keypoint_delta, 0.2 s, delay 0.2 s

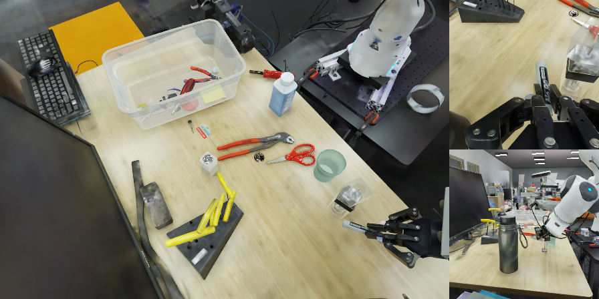R 326 673 143, -71 65 28, 44 10 89, 16. Camera 786, -2 88 47, 100 2 0

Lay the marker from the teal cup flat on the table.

R529586478488476511469469485
